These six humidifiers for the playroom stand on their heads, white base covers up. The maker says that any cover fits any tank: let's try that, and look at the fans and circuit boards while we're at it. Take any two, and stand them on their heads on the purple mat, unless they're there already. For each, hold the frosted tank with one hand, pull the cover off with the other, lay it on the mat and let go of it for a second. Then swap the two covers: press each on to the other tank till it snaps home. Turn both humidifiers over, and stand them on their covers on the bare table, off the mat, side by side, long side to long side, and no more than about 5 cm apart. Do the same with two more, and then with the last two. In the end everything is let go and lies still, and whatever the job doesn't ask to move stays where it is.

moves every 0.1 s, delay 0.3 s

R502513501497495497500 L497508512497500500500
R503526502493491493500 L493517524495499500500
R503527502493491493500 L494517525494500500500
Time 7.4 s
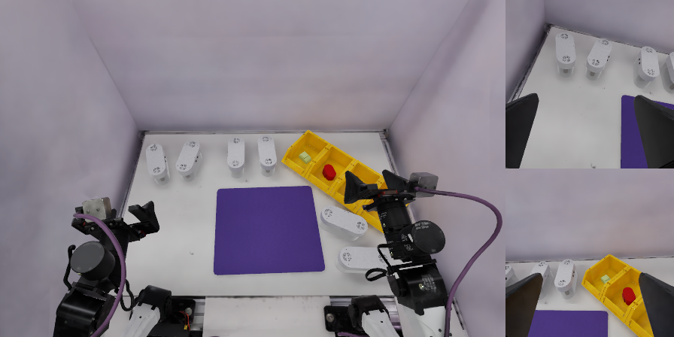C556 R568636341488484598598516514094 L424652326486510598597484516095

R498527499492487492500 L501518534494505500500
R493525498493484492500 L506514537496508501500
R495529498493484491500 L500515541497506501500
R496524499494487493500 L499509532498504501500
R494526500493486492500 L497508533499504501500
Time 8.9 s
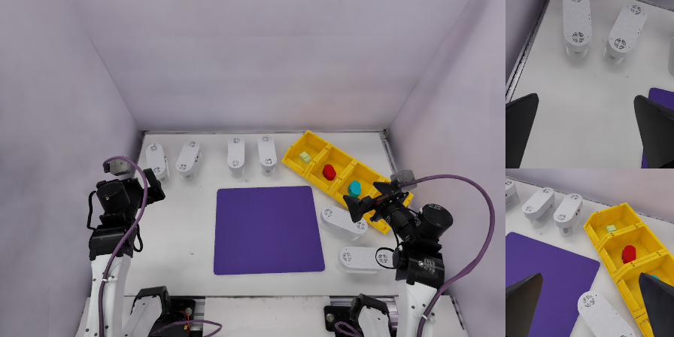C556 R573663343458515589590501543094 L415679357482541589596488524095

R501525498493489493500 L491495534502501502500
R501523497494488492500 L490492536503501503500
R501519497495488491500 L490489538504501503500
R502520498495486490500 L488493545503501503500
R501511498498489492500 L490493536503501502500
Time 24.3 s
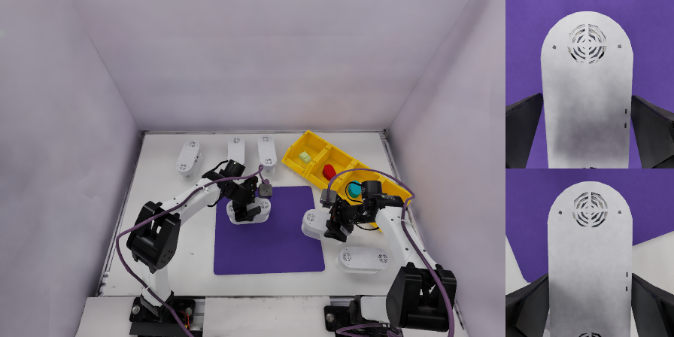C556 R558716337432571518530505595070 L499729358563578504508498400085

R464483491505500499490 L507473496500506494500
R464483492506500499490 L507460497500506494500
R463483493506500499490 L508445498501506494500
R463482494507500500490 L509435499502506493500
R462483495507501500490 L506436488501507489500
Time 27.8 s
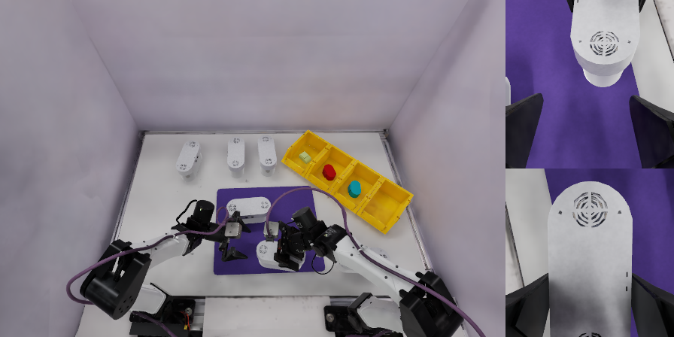C556 R520726316434575504515507599070 L497725323594532490490498401085

R494493516508501503490 L502494499501503498500
R494493516508501503490 L502495500
R494493516508501503490 L502496502
R494493516508501503490 L501497502
R494493515508501503490 L501498502
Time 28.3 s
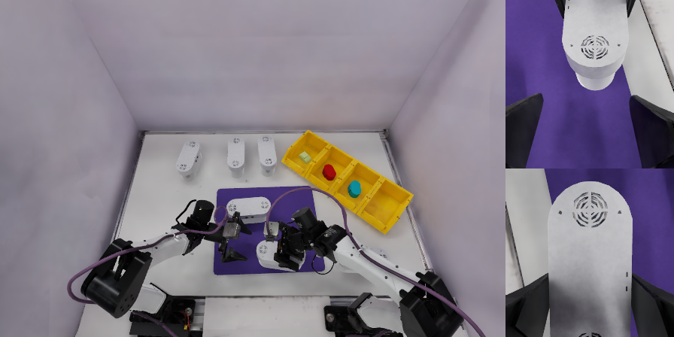C556 R520726316434575504515507599070 L497724321595529485486497401085

R494493516508501503490
R494493516508501503490
R494493516508501503490
R495494513508501503490 L511500503502498495500
R496495511508501503490 L522500505505497490500
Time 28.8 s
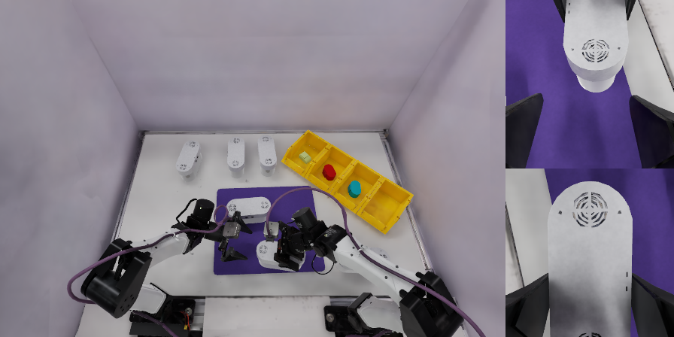C556 R520726316434575504515507599070 L497723322595528485485498401085

R497497508508501503490 L530499504506495485500
R498498506508501502490 L533501499506495483500
R498499505507501502490 L529507496503494487500
R499499504507501501490 L525512494501495490500
R499499503506501501490 L517512493499495493500
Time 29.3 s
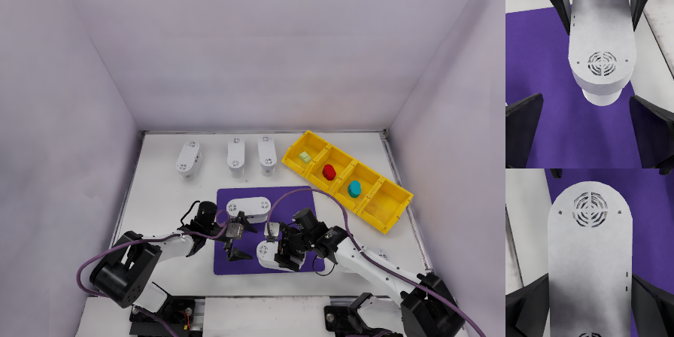C556 R521726316433574505515506599070 L502725322596522485485501401085

R498499504505501501490 L515511495499495495500
R498498505504501500490 L514506499500495495500
R498498505504501500490 L515507500501495495500
R498498505504501500490 L516509500500495496500
R498498505504501500490 L516512499500496497500
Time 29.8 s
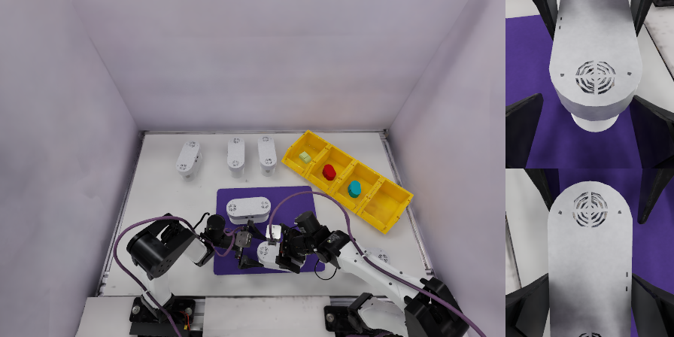C556 R521726315432573508515504599070 L511732318598514484484500401085

R498498505504501500490 L517512500499496498500
R498498505504501500490 L512507502500496498500
R498498505504501500490 L507503504500496498500
R498498505504501500490 L503497505501495497500
R498498505504501500490 L501496506502495497500
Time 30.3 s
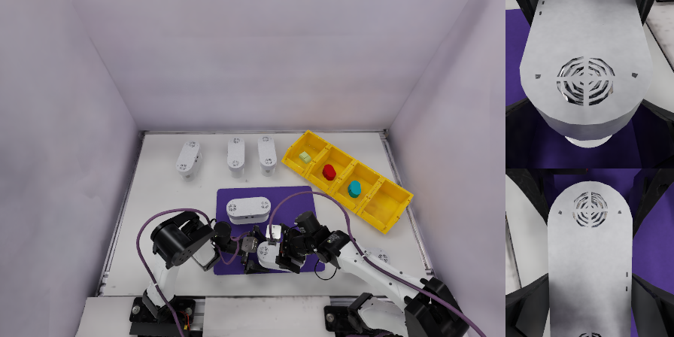C556 R521726315432573508515504599070 L515739316598513483483497401086

R498498505504501500490 L500496506501495498500
R498498505504501500490 L499496505501495499500
R498498505504501500490 L499497505500496499460
R498498505504501500490 L499497504500496499460
R498498505504501500490 L499497504500496499460
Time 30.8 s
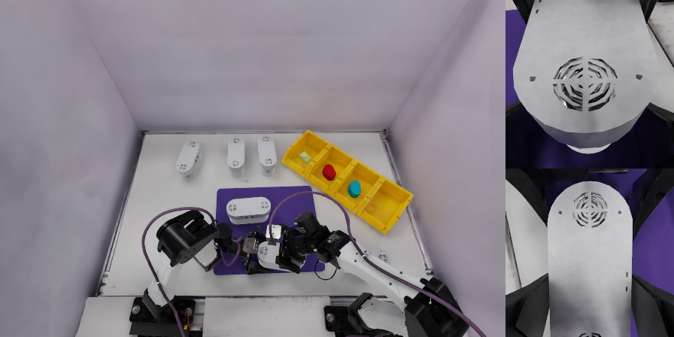C556 R521726315432573508515504599070 L516739316598512483483498401086

R498498505504501500490 L500497506501495499460
R498498505504501500490 L500497506501495499460
R498498505504501500490 L500497505501495499460
R498498505504501500490 L500497505501495499490
R498498505504501500490 L500497505501495499490
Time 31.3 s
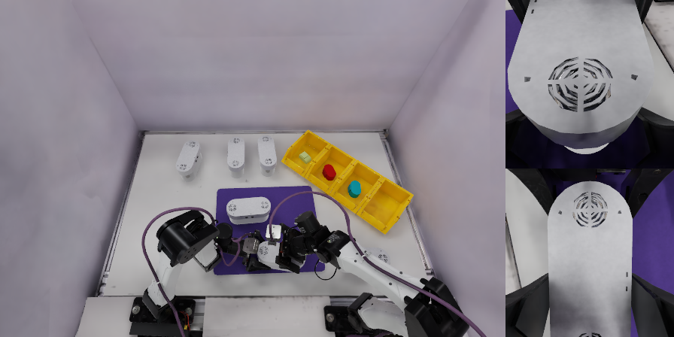C556 R521726315432573508515504599070 L516739315598512482482497402061

R498498505504501500490 L500497505501496499490
R499498505503502500490 L501497505501497499490
R500496505503502500490 L498505504498496502490
R500494505503502500490 L496512503495495505490
R500490505503502501490 L493517502493495507490
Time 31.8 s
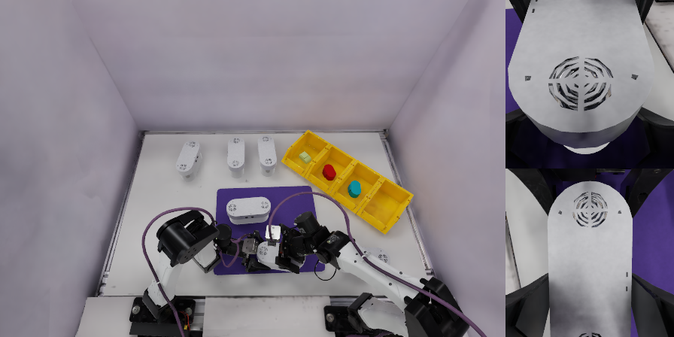C556 R521726315432573508514503599070 L516739315598512483484497401061

R500486505503503501490 L492522501492495509490
R500482505503503502490 L491525500491495510490
R500477505503503502490 L490527500490495511490
R500474505503503503490 L490527500490495511490
R500471505503503503490 L490527500490495511490
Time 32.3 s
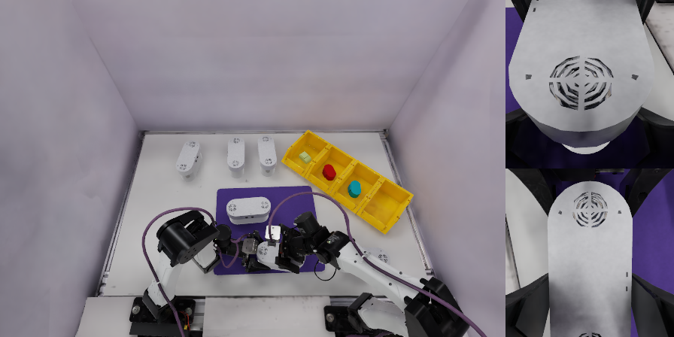C556 R520726315432572508514502599070 L516739315598512484485496401061

R499468505503503504490 L490527500491495511490
R499464505503503504490 L490525500492495510490
R498460505503503505490 L491523500492496509490
R497462504503502506490 L491523500492496510490
R497465504503502506490 L490526500491496511490
R497473503502501505490 L491522499492498509490
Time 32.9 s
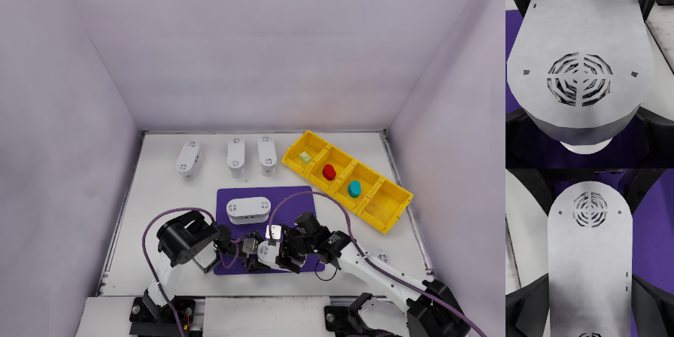C556 R521725315432573509515502599070 L516739315598511485485497401061

R497479506503501503490 L491522499492498509490
R497480508504501503490 L491522499492498509490
R496479510505501503490 L491522499493498509490
R496481509505501503490 L491522499493498509490
R499487506504500502490 L491522499493498509490
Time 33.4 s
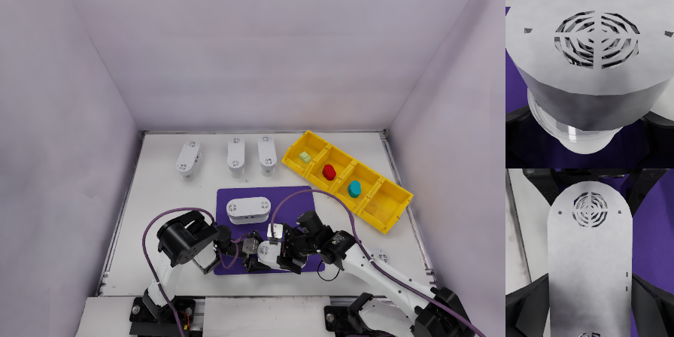C556 R521721314431572508516504599070 L516739315598512486487496401061

R501495503 L491522499493498509490
R502500502 L491522499493498509490
R501501501 L491522499493498509490
L491522499493498509490
L491522499493498509490
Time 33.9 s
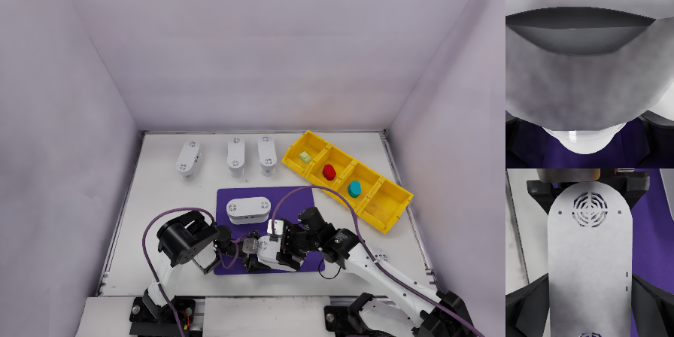C556 R520716316429569511516501599070 L516739315598512486487496401061

L491522499493498509490
R511495499 L491522499493498509490
R523489498 L491522499493498509490
R528482509 L491522499493498509490
R526477518500497500490 L491522499493498509490
R518481520499495500490 L491522499493498509490
R511490523497493499490 L491522499493498509490
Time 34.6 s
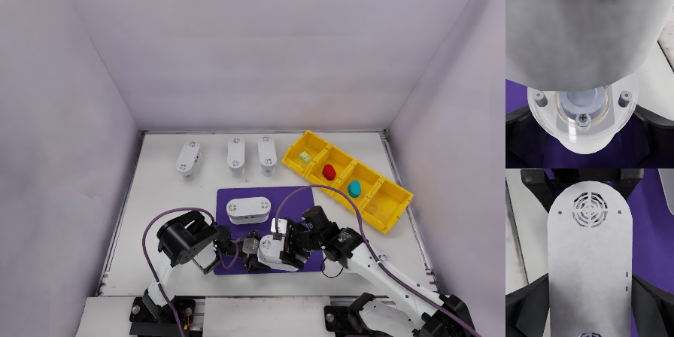C556 R524714317429570513518500598070 L516739315598512486487496401061

R505497524495492498490 L491522499493498509490
R501497528495492499490 L491522499493498509490
R500495533497493499490 L491522499493498509490
R500494533497493500490 L491522499493498509490
R500493532497494500490 L491522499493498509490
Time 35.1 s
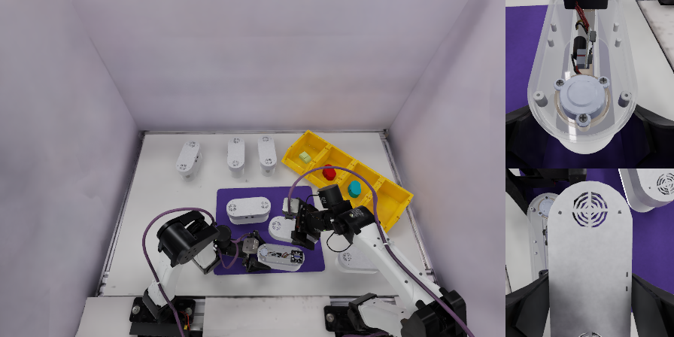C556 R530706330429569514518498598070 L516739315598512486487496401061

R500493533496494500490 L491522499493498509490
R501494532496494499490 L491522499493498509490
R501495531495495499490 L491522499493498509490
R501496530495495499490 L491522499493498509490
R501497530494495500490 L491522499493498509490
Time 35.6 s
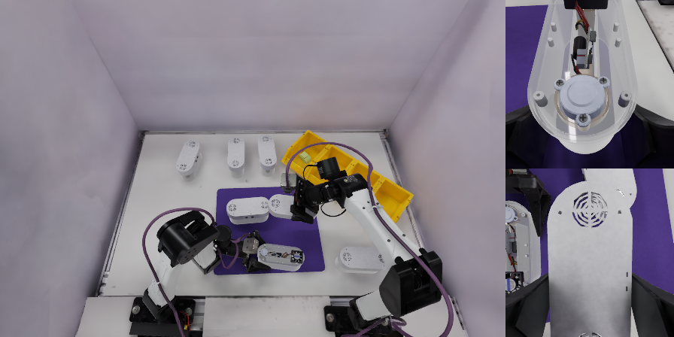C556 R530701348430570511513497599070 L516739315598512486487496401061

R500498529494495500490 L491522499493498509490
R501506530493495500490 L491522499493498509490
R501514529493495499490 L491522499493498509490
R501518526492495499490 L491522499493498509490
R501530519492495499490 L491522499493498509490
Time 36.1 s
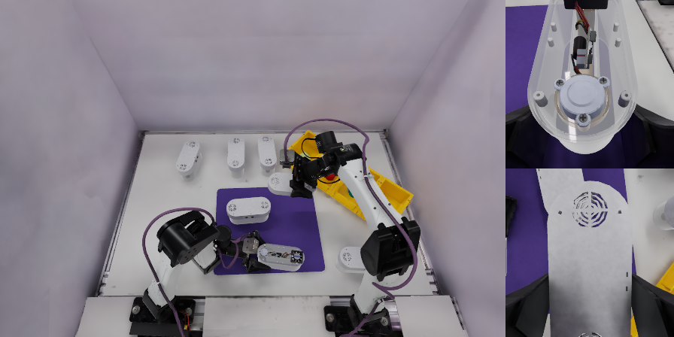C556 R530696366430571510509495599070 L516739315598512486487496401061

R500539512492495500490 L491522499493498509490
R500544506493496500490 L491522499493498509490
R499547503494496500490 L491522499493498509490
R498550501496496501490 L491522499493498509490
R498555498496496501490 L491522499493498509490
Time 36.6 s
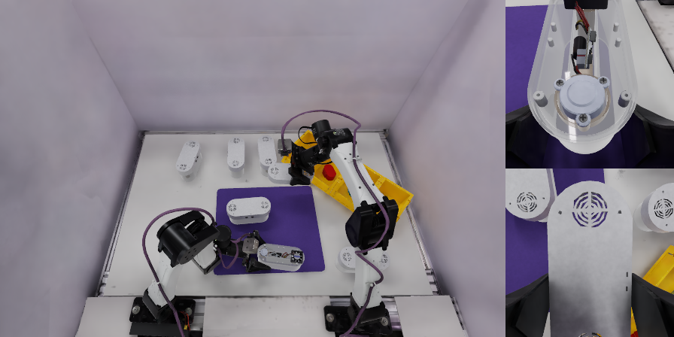C556 R531705380432573504504498600070 L516739315598512486487496401061

R498559497496496501490 L491522499493498509490
R497559498497496501490 L491522499493498509490
R497552498498497501490 L491522499493498509490
R497548497498497501490 L494515500495499506490
R498543496498498501490 L497507501498500504490
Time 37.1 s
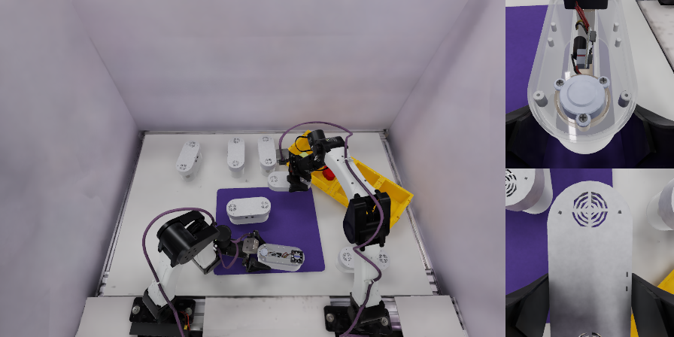C556 R531719380432574501501500600070 L516739315598512486487496401061

R498537496497498501490 L499500502500500501490
R498534494496499501490 L502493503503501499490
R498530492496499501490 L502494503503501499490
R499528490495499501490 L501494502503502499490
R499526489495499501490 L501494498503504499527
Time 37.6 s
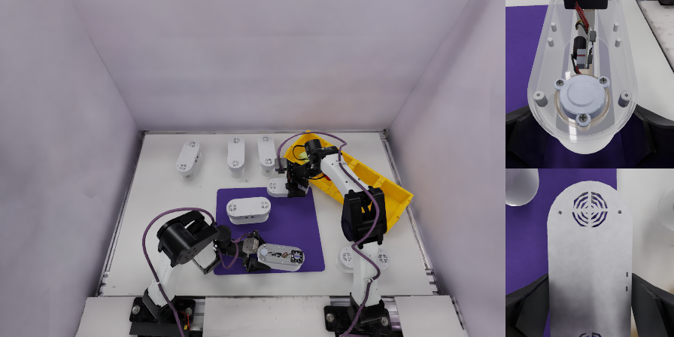C556 R531731382432574501499498600070 L516739316598512487487495401061

R499524490495499501490 L501494496502506499527
R499523488494499501490 L501494496502506499526
R499521488494500501490 L500495494502507499500
R499520487494500501490 L492491495502507502500
R499518487493500501490 L484488495501506505500
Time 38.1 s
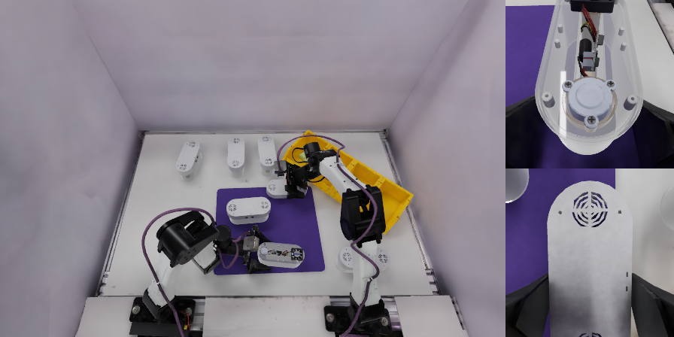C556 R530736383432573502498496600070 L516739318599512492492497400086

R499516487493499501514 L476485496500505508500
R499515487494499501513 L471488493498505511500
R499515487494499501513 L467499489495505514500
R500514488494500500500 L466506486493505516500
R500503490495500500500 L466510485491505517500
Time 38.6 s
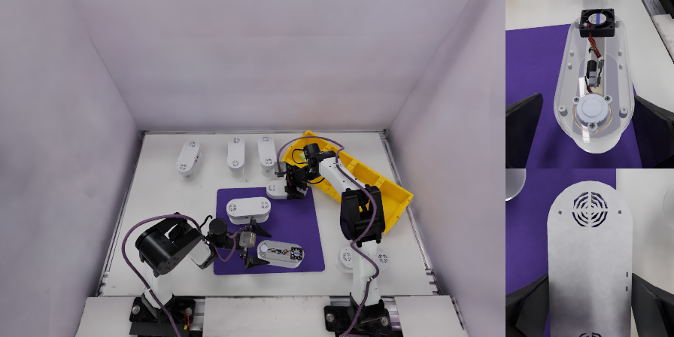C556 R530737382432573501498496600081 L513727322599512492491506401086

R500491494497500500500 L467509483490506516500
R500470495 L466499499490505513500
R500452496 L464488516491503509500
R496433494499500500508 L462480528491502506500
R491421493500500501508 L462477528490503504500
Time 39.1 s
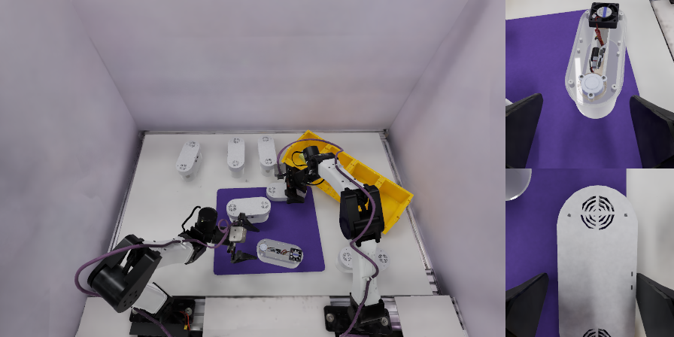C556 R530739381432573499498500600082 L503722323597523494493507400086

R478424480500500501506 L463477523488504502500
R466428470 L464477521487504501500
R469444470 L476492504485506500500
R466457471 L481500500485506499500
R470470474 L484505499485506497500
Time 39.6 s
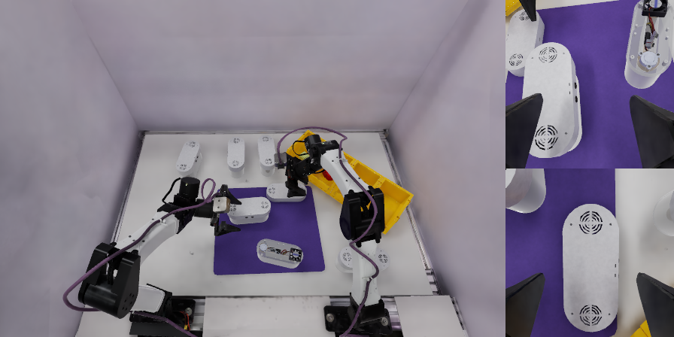C556 R528722379431573497498502600090 L486707346595530504501511401086

R469478473500503500500 L481501511487504496500
R478481482502503500500 L485499507489503495500
R473480483505503500500 L490513501490503495500
R472480486506503500500 L496526494490503494500
R472483484506503499500 L497534497490502493500
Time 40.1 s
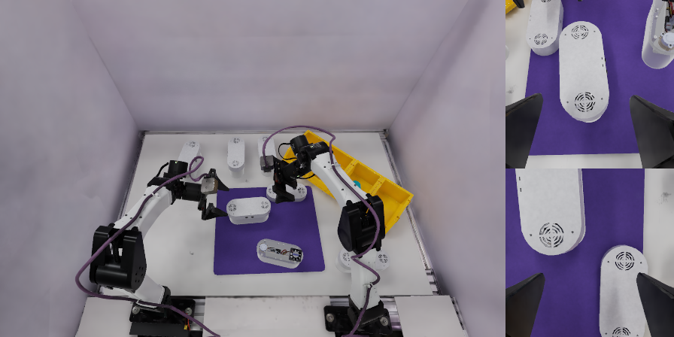C556 R516715369431572493496506600090 L478706355594533504501506400086

R474481488507503500500 L498532498490501493500
R480486492507503500500 L500529495492501493500
R487489497507504500500 L504525491493502493500
R491491500507504500500 L506523489493502493500
R492491501507504500500 L506522489492502493500
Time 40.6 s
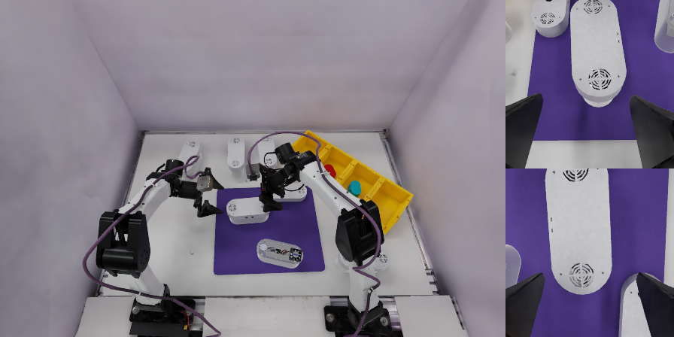C556 R505716360431572491495507600090 L473714359594534504503504400086

R493488502507503500500 L506520489492501493500
R492486501507502500500 L506518488491501493500
R492484501507502501500 L505518487490501493500
R493486500507502501500 L505517487490502493500
R493487499507502500500 L505518487489502493500
